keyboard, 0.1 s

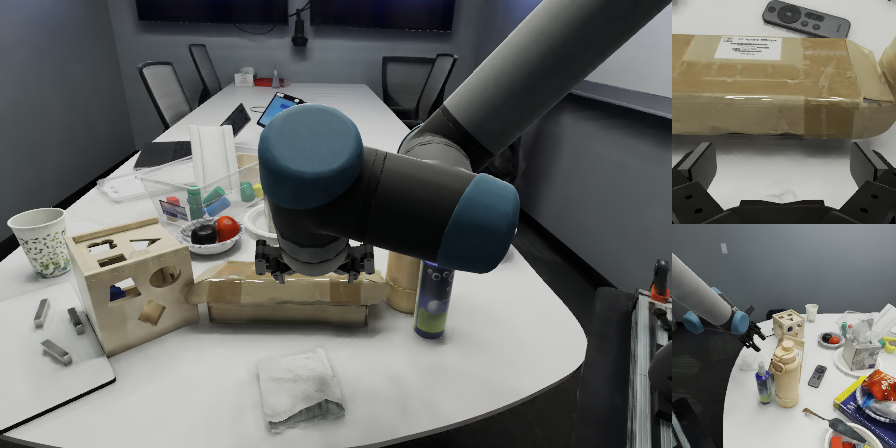R -20 299 465, -1 77 63, 100 -1 3, 85. Camera 437, 1 43 90, 100 -2 0

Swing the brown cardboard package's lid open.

> a4 f4 s1 i1
